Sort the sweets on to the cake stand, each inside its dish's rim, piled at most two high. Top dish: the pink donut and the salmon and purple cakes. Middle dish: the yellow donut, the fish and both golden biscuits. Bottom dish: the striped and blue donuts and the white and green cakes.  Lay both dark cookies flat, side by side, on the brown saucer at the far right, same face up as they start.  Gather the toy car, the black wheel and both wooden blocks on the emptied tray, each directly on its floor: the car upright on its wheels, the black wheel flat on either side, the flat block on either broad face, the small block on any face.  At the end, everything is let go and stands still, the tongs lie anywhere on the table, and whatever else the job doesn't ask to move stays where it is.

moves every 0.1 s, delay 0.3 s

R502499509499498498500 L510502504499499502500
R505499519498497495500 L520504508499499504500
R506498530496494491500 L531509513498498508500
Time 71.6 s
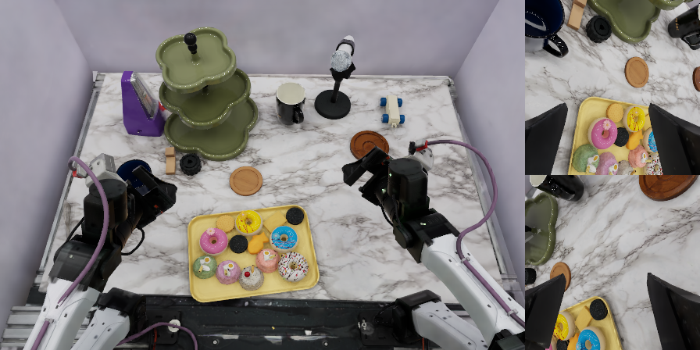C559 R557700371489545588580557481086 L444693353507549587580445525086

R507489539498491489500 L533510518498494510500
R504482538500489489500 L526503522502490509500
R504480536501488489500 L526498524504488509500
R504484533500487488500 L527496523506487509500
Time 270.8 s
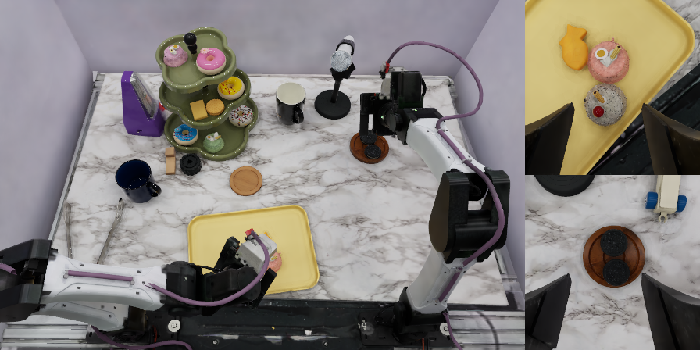C559 R574709412496570571600500505075 L497723320550562560576501435072

L498497504503497498500
L500496502502498498500
L500497501
hold
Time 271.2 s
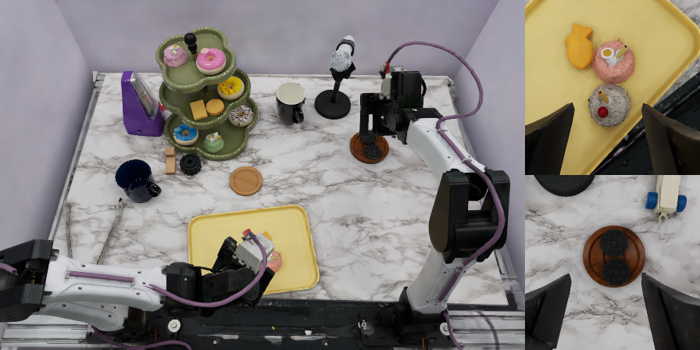C559 R574709412496570571600500505075 L496724321549561563578501438072

hold
L500502499
L500502499
L500502499
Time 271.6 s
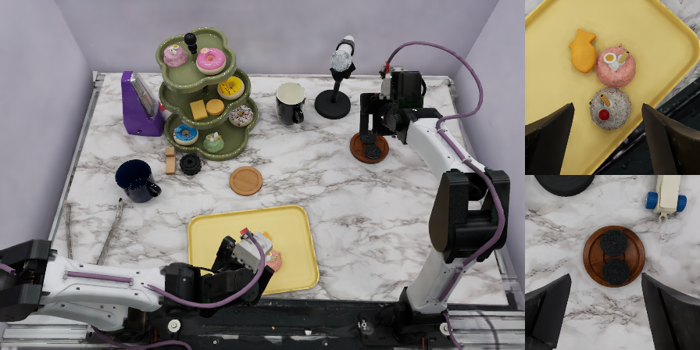C559 R574709412496570571600500505075 L496722322549558565579501439072

L500502499
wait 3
L501508500
L502515500
L502520500
L502519500
L504514501
L506510501500501497500
L506508501500501497500
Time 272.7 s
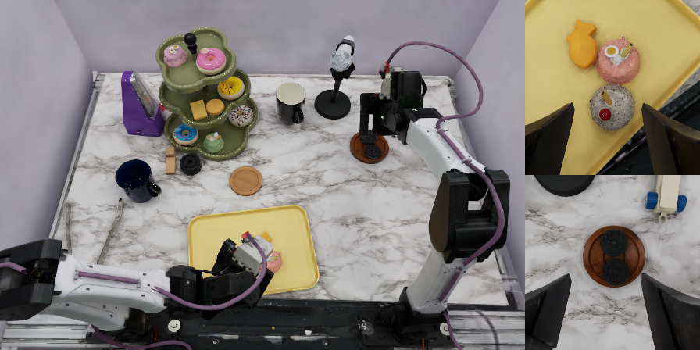C559 R574709412496570571600500505075 L495728322547560564579503439072

L506504501
L505504501
L505505501
L503507500
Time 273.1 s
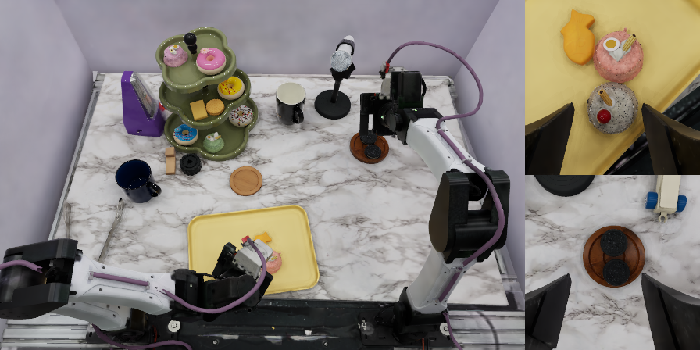C559 R574709412496570571600500505075 L495732322548560564579503439072

L502507500
L502505501
L503502501
L503501501
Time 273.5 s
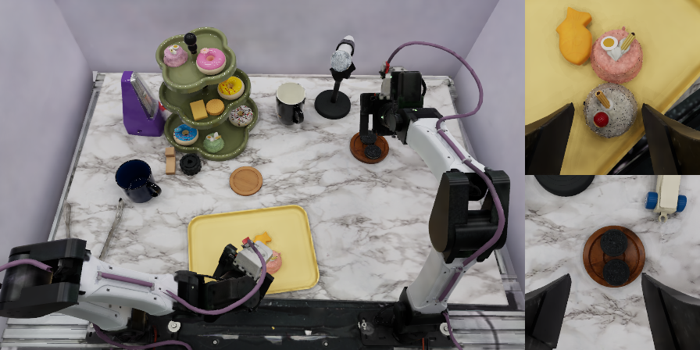C559 R574709412496570571600500505075 L495734322548559564579502439072

L503500500
L502500501
hold
hold
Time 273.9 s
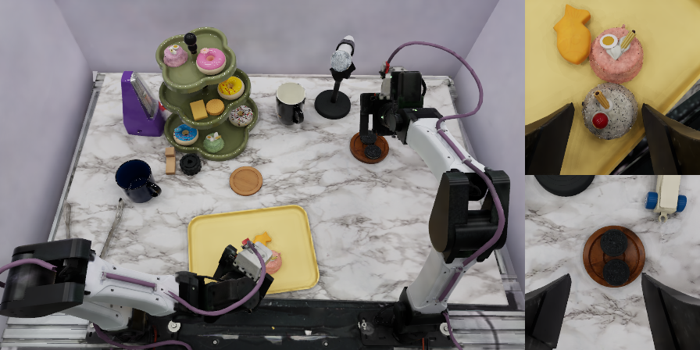C559 R574709412496570571600500505075 L496735322549559565579501439072

L501500500500501500460
L500500500500500500460
L500500500500500500460
L499500501500500500460
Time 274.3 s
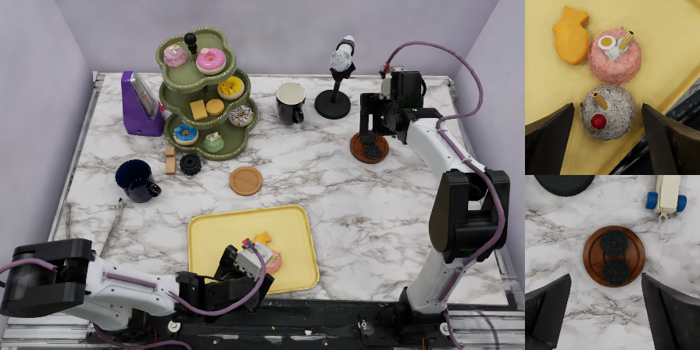C559 R574709412496570571600500505075 L496735322549559564579501439068

L500500501500500500460
L500500500500500500460
hold
hold
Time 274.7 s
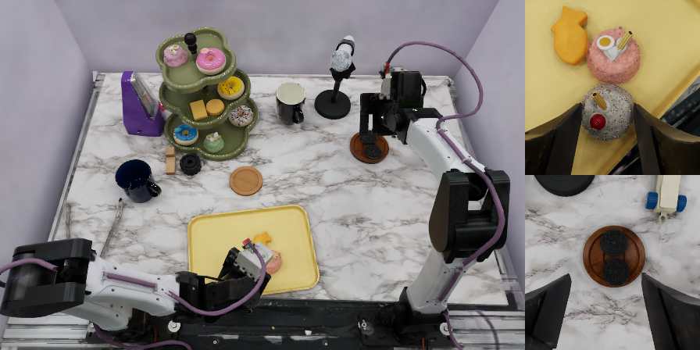C559 R574709412496570571600500505075 L496735322549559564579501438054

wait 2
L500494501
L500488501
L500480500
L501473500
L503462501
L502456501500498500490
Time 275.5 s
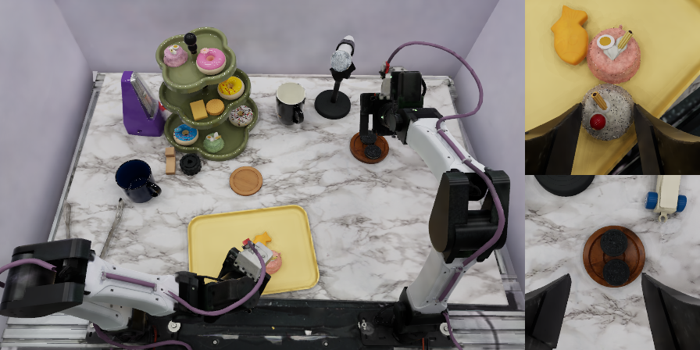C559 R574709412496570571600500505075 L496735322549559564579501438054

L500449507501493501490
L498446512502489502490
L496449528503482502490
L494453539504477502490
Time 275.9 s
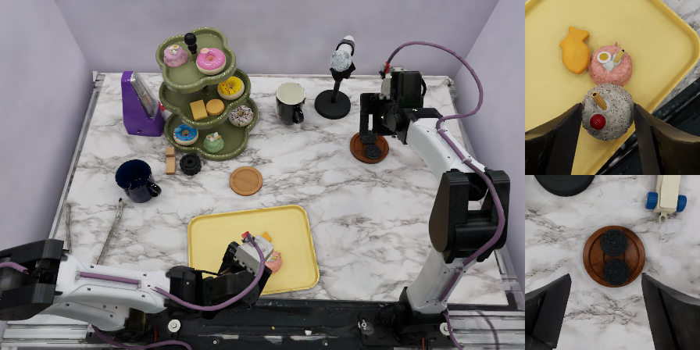C559 R574709412496570571600500505075 L498722322551557564579498438054

L492466548505475502490
L492475549505475502490
L493481541505479501490
L495482542505479500490
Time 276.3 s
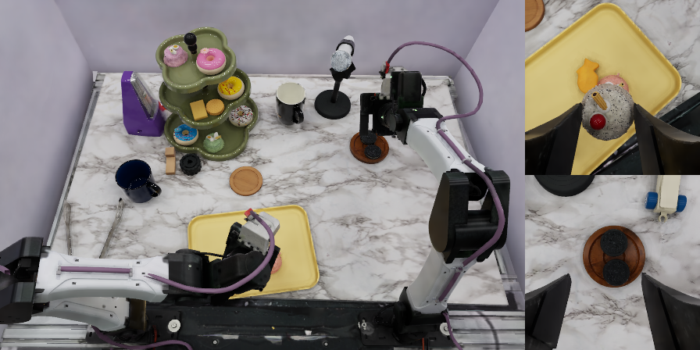C559 R574709412496570571600500505075 L501708329543555571586498449054

L498481544506479498490
L498483539506481498490
L497486541507479498490
L498486543508478497490
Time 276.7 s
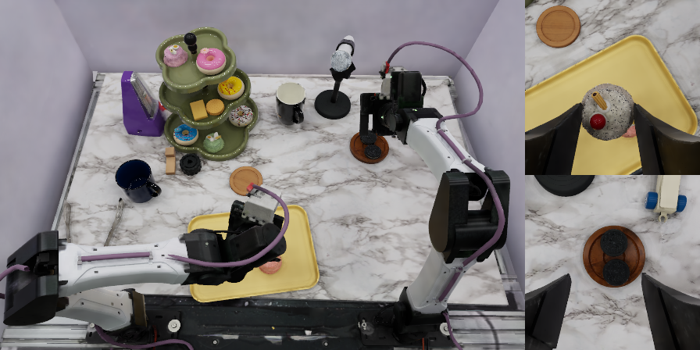C559 R574709412496570571600500505075 L500705342527553580594501467054

L499485538507480497490
L497487542508479497490
L496488543509478497490
L496488536508481497490
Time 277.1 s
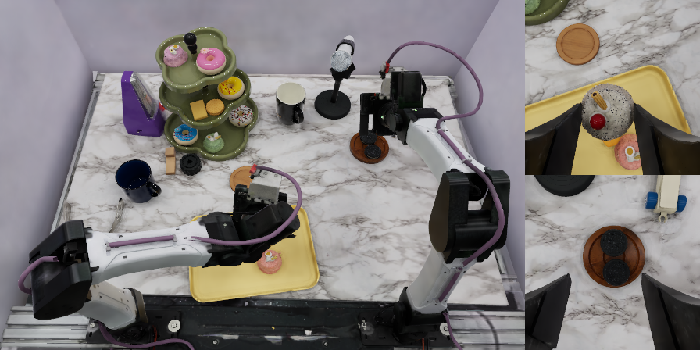C559 R574709412496570571600500505075 L501704354512551585599503484054

L494492540508479498490
L493493540509478498490
L494491536508480498490
L490496538508479500490
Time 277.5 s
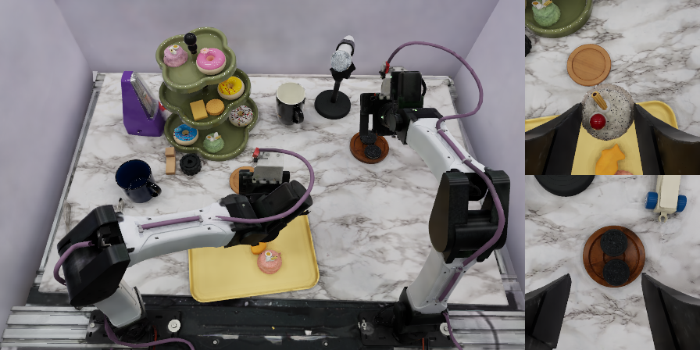C559 R574709412496570571600500505075 L501705365497547588600503501054

L486499537508478502490
L488497533507480502490
L486501535507479502490
L483503535507479503490
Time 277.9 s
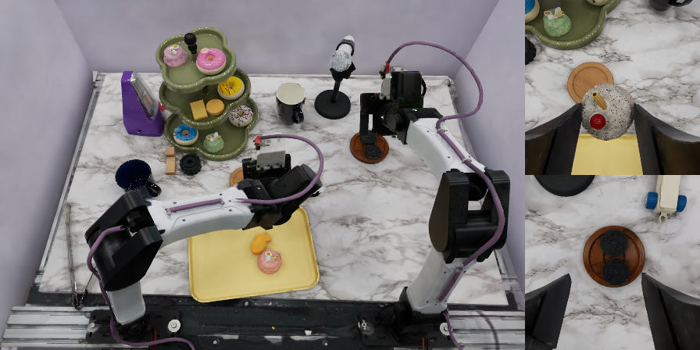C559 R574709412496570571600500505075 L501707376483543589598501518054

L484501532507480503490
L481505534507480504490
L478508533507480505490
L479507532507480505490
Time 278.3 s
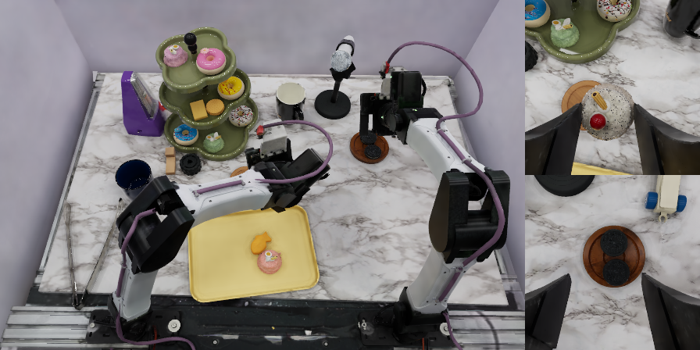C559 R574709412496570571600500505075 L500710388468539586594500535054

L478508530506482506490
L478507524505484506490
L479504517504487507490
L482500514504489506490
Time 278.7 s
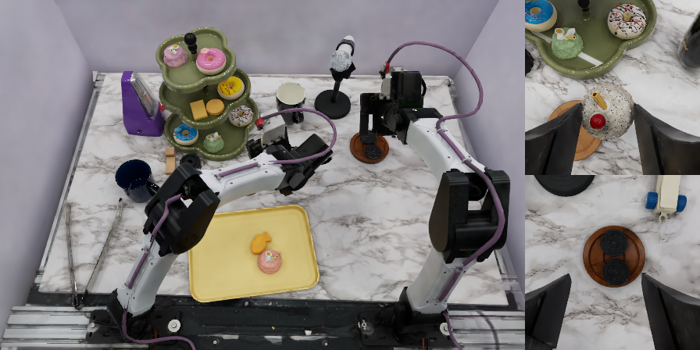C559 R574709412496570571600500505075 L498716400453536581586499551054

L485496509504491506490
L486495507504493506490
L486494505504494506490
L486494505503494506490
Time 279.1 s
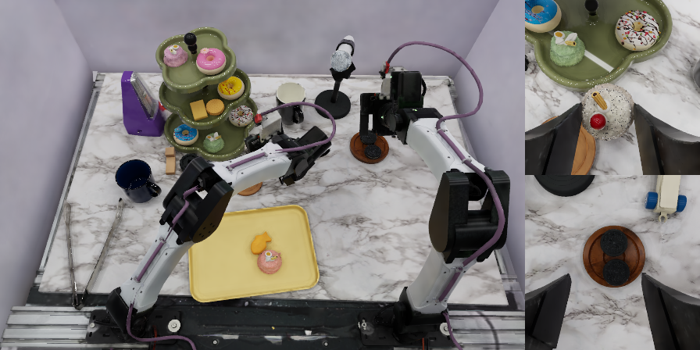C559 R574709412496570571600500505075 L495721407444534575580499560054

L487494507503494506490
L488494507503495506490
L487495506503495506490
L487495504502496506490
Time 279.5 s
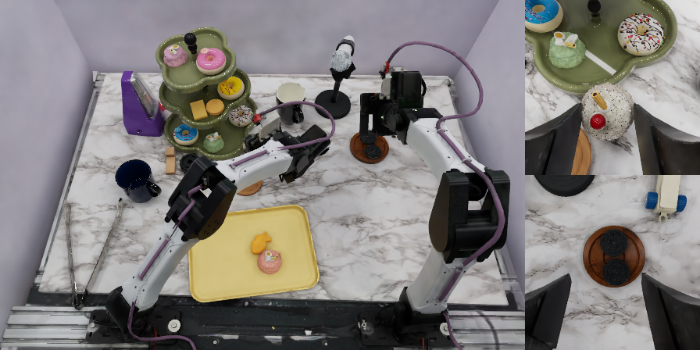C559 R574709412496570571600500505075 L494723409441533574577498563054

L489492503503496506490
L490490501503497506490
L491489500503497506490
L492488499502498506490
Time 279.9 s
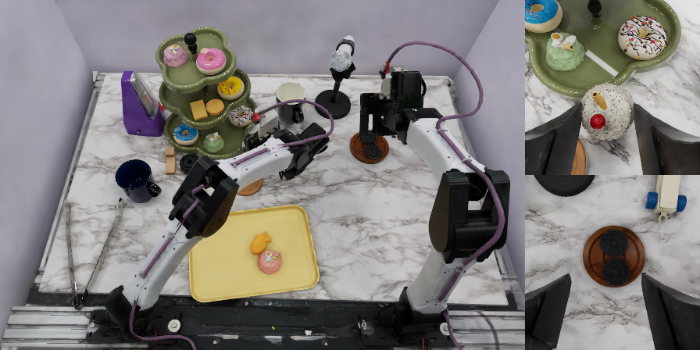C559 R574709412496570571600500505075 L493725411439533572576498565054

L492489499502498506490
L493490499502498505490
L494494499501499504490
L496497499
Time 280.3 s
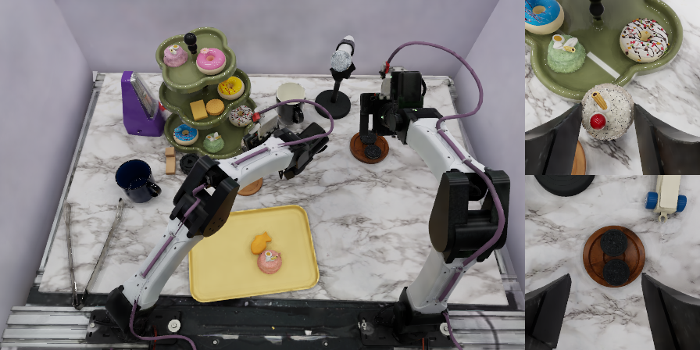C559 R574709412496570571600500505075 L492724411437531572575498566054

L498500499
hold
hold
hold
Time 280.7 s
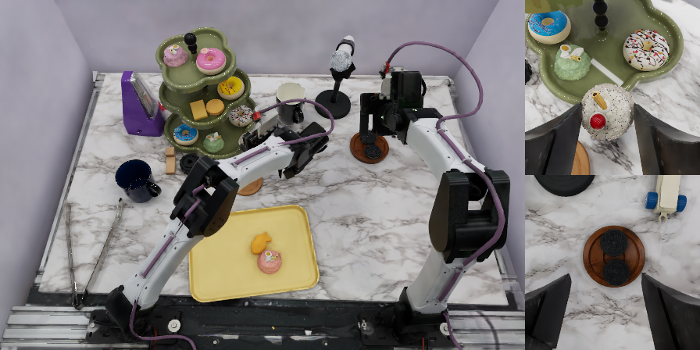C559 R574709412496570571600500505075 L491722411436527571574499567054

hold
hold
hold
hold
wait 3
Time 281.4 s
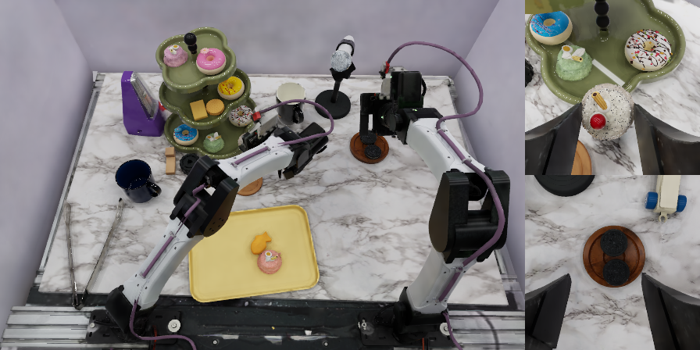C559 R574709412496570571600500505075 L490722411435527571574500567054

hold
L492502509
L483506517499499500490
L477506523
L479497528502500497490
L491491522504501495490
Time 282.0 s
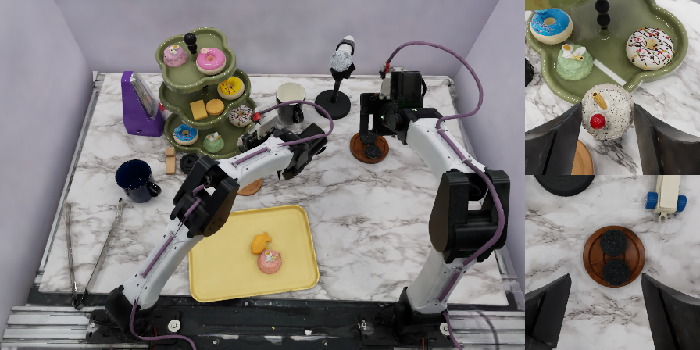C559 R574709412496570571600500505075 L489725411435527571574503567054

L499487520505503494490
L501487520505503494490
L499490518504502494490
L498493517503501494490
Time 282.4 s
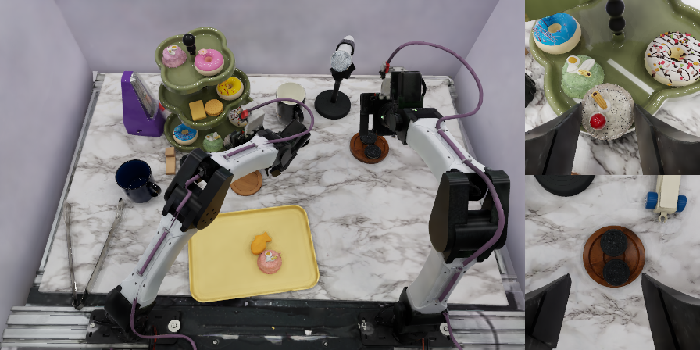C559 R574709412496570571600500505075 L480729416432526568572508569054

L498496515503501494490
L499499512502501495490
L504500508502502496490
L507500507502502496490
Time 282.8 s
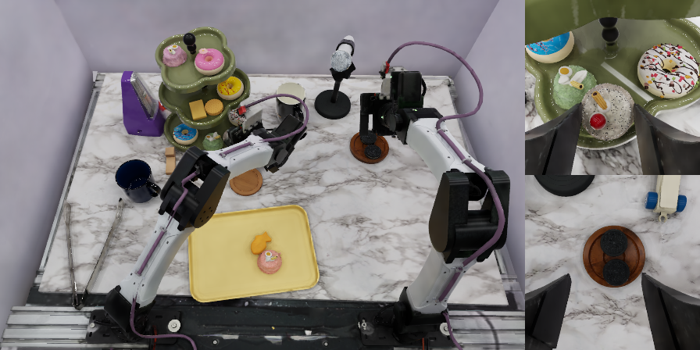C559 R574709412496570571600500505075 L478729420433526569573505568054

L507503506502502496490
L506504505501502496490
L506506504501502496490
L506506503500502497490
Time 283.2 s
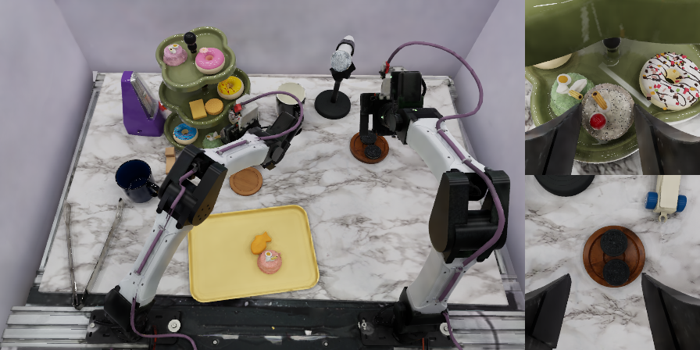C559 R574709412496570571600500505075 L477729422432526569572504569053

L506505503500502497490
L506504503500502497490
L506504503500502497490
L506504503500502497490
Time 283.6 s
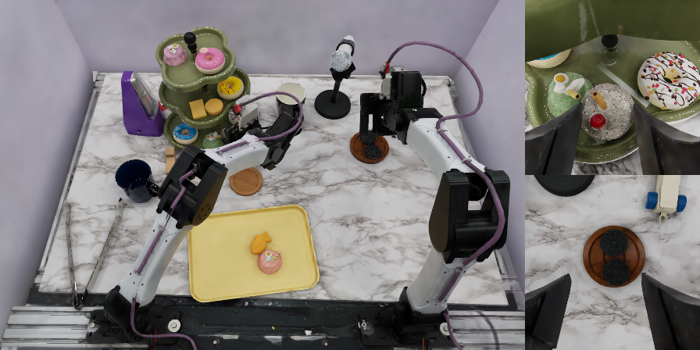C559 R574709412496570571600500505075 L477730422433526569572503569053

L506504502500502497490
L505504502500502497490
L504503501
L502501501
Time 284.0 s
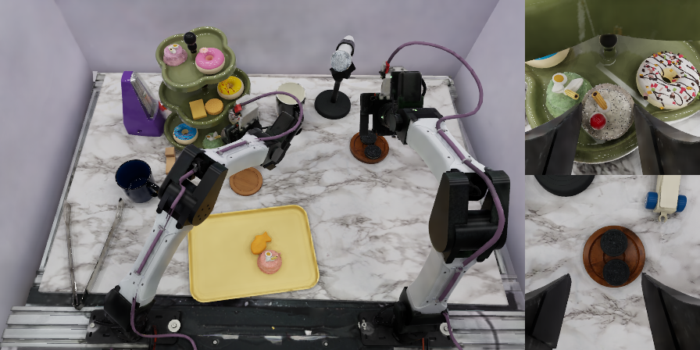C559 R574709412496570571600500505075 L477730423434526570573502568053

hold
hold
hold
L500499500500500501515
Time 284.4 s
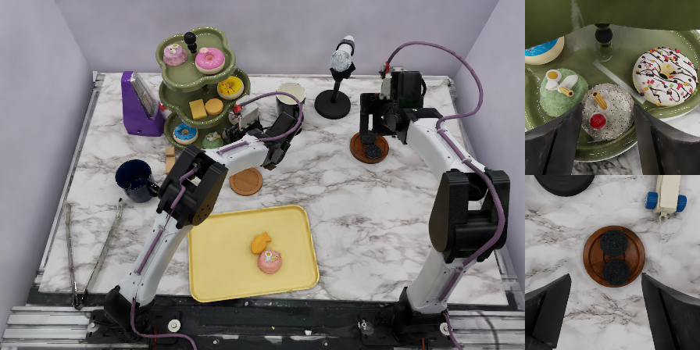C559 R574709412496570571600500505075 L478731423435528571574501567053

L500499500500500501515
L500499500500500500515
hold
hold
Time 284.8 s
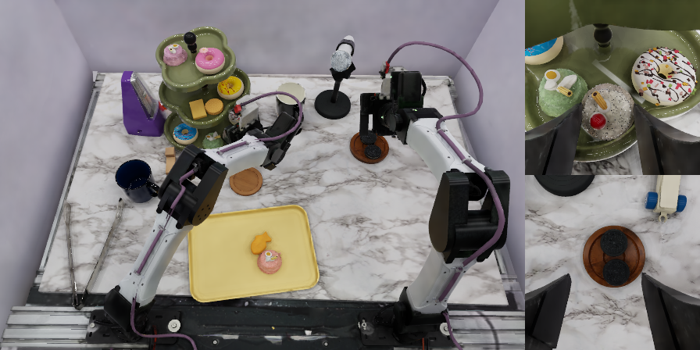C559 R574709412496570571600500505075 L478731423435528571574501567059

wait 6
L504492496
L508485493
L516480484
L525475478
L534473469
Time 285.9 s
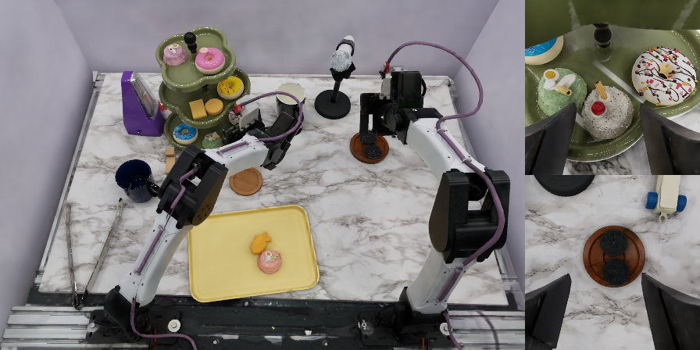C559 R574709412496570571600500505075 L478731423435528571574502567067

L536475463502502500500
L531480458499504500500
L523486456497506501500
L519484458497507500500
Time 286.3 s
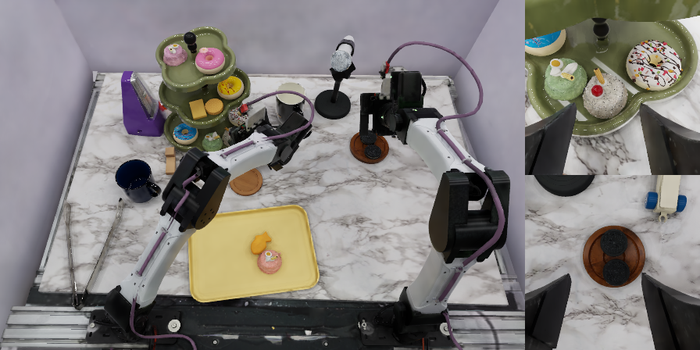C559 R574709412496570571600500505075 L485725418436530571575500567067

L518479456496509497500
L521474456497511494500
L522475454496513493500
L518481466497510493500
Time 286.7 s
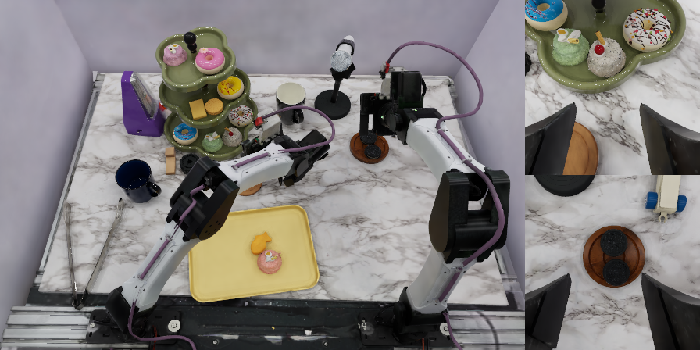C559 R574709412496570571600500505075 L493725406441532574579504562067

L518486467496511493500
L516491465495513494500
L514494456492515495500
L516490466495513495500
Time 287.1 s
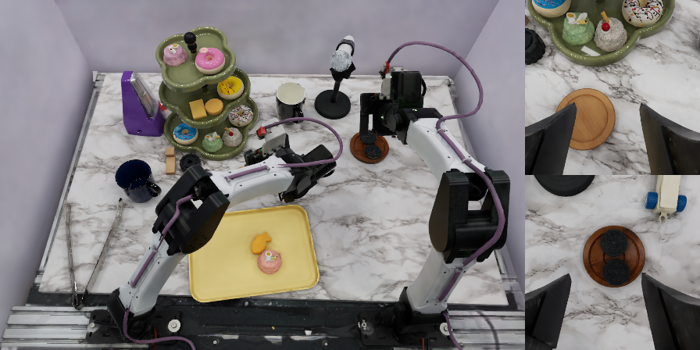C559 R574709412496570571600500505075 L497719393450537578585503553067

L518488467495514493505
L515491465494514494505
L511497457492516495500
L513495452492518495500
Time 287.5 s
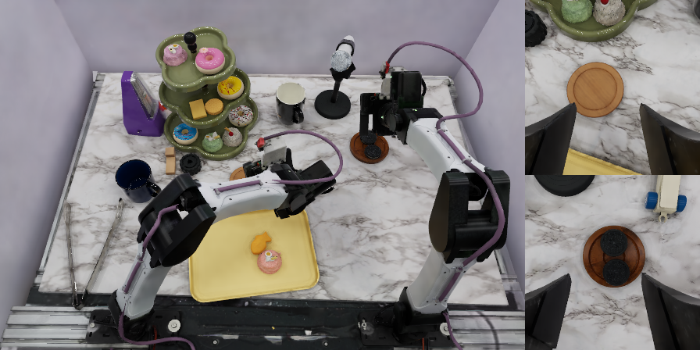C559 R574709412496570571600500505075 L500717381462544581591502541068

L514495451492518495500
L512497451491518495500
L511500451491517496500
L509504450491517497500
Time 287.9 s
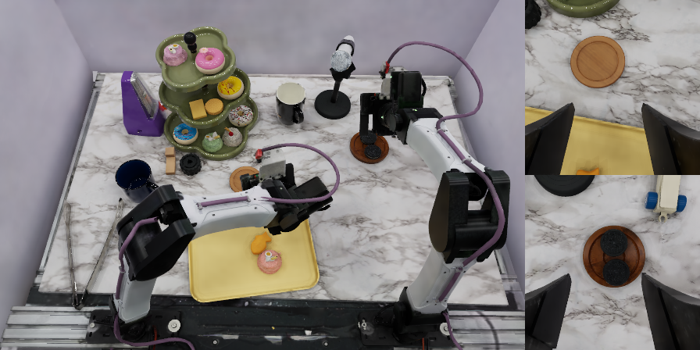C559 R574709412496570571600500505075 L500717369473551582595503530071

L509505449491517497500
L508504462493513498500
L508505465493511498500
L507506469494509498500
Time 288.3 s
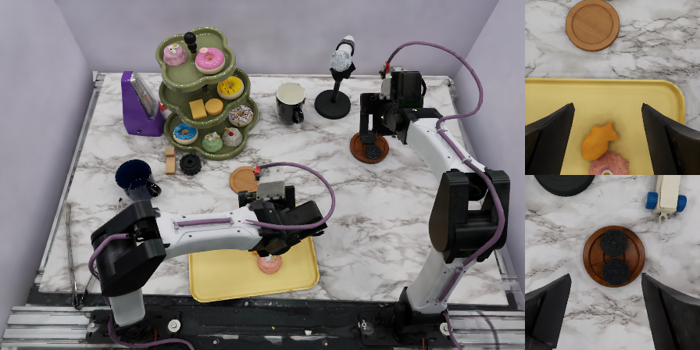C559 R574709412496570571600500505075 L502717355487558581599502514071

L504509467494509500500
L504507469495508499500
L503504477496506499500
L502504481497504499500
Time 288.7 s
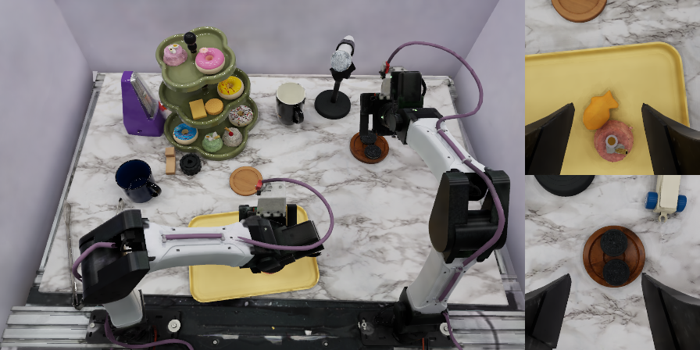C559 R574709412496570571600500505075 L503719345497563578600502503071

L502505484497503499500
L502505484498502499500
L502505485498502499500
L501505486498502499500
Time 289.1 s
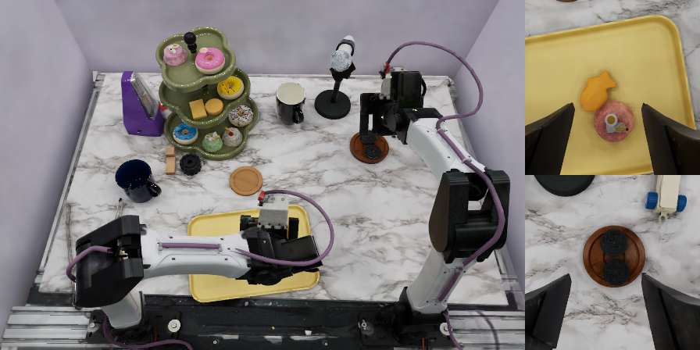C559 R574709412496570571600500505075 L504721339501565576600502497071

L501506486497502500500
L501506487497502500500
L501504489
L500504491
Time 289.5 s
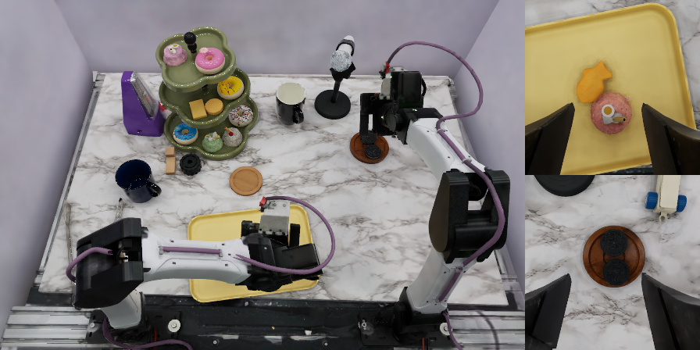C559 R574709412496570571600500505075 L505722336503566575600501495071

L499503493
L499503493
L499503494
L499503494
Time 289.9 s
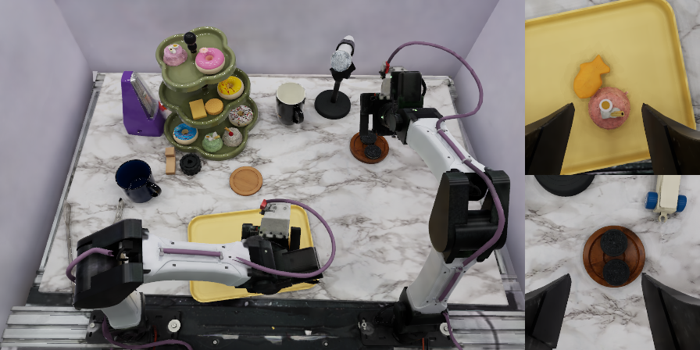C559 R574709412496570571600500505075 L505722334504567575600501494071

L498503494
L498502496
L498501498
hold
hold
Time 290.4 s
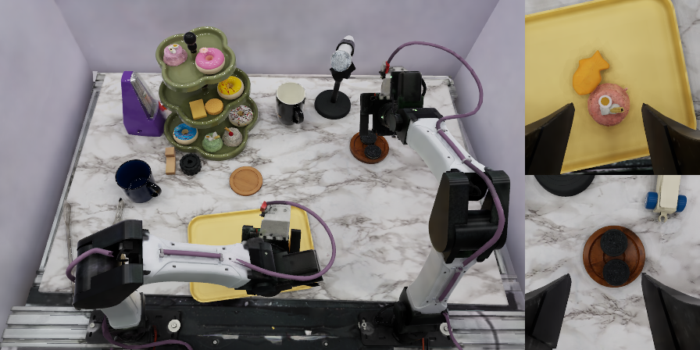C559 R574709412496570571600500505075 L505723333505567574600501493071

hold
L501506502
L502513503
L503518503
L505520503
L507521503
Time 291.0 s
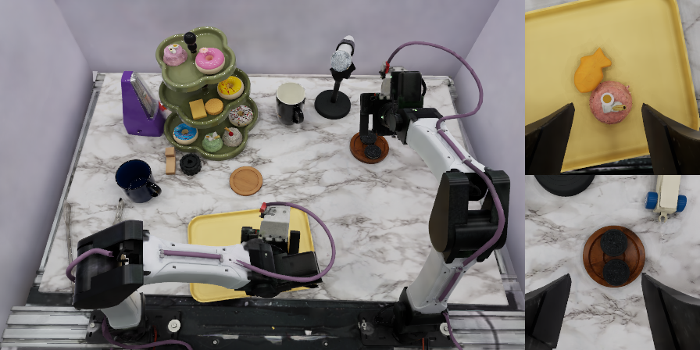C559 R574709412496570571600500505075 L504724332504568573600502493071

L507520503
L507517504
L507512504
L507511504
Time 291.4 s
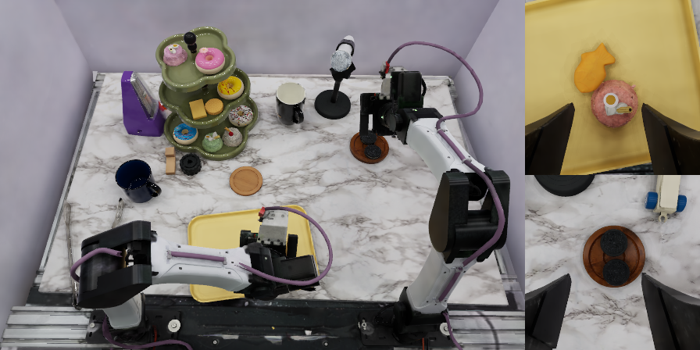C559 R574709412496570571600500505075 L504729332503568573600503493071

L506511504
L505512503
L504513503
L505512503
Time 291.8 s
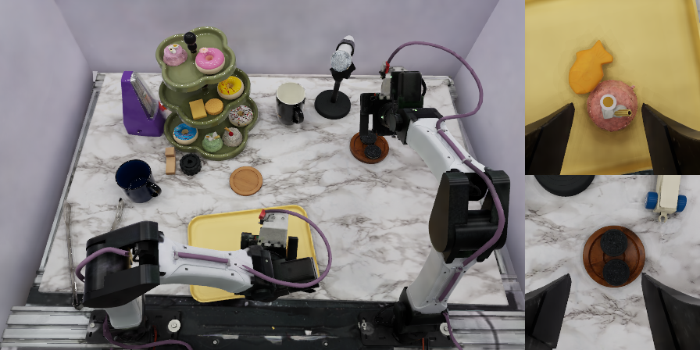C559 R574709412496570571600500505075 L504731332504568573600502493071

L505509503
L504507503
L504505503
L504505503
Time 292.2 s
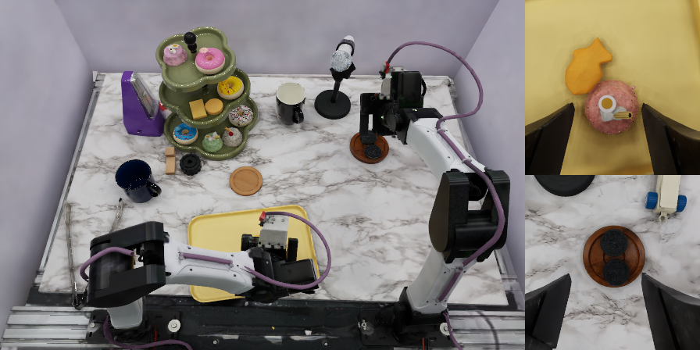C559 R574709412496570571600500505075 L504734332504568573600502493071

L504505503
L504505503
L503504503
L502502503
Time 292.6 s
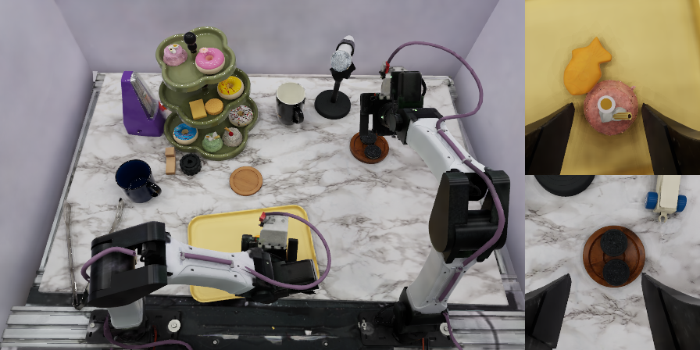C559 R574709412496570571600500505075 L505734332504568573600501493071

L501500502
hold
hold
L499500501501500501460
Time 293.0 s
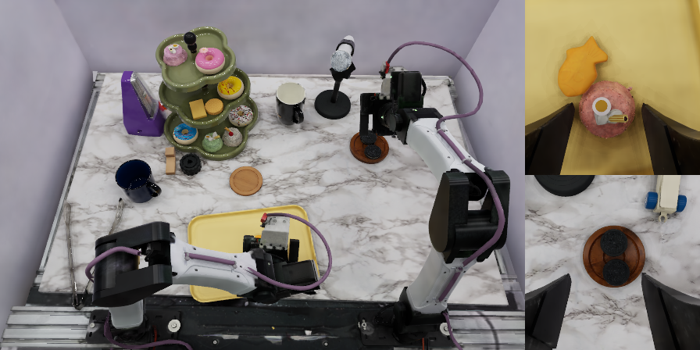C559 R574709412496570571600500505075 L506735333505568574600501493071

L499500501501500501460
L499500501501500501460
L499499501501500500460
L499499501501500500460
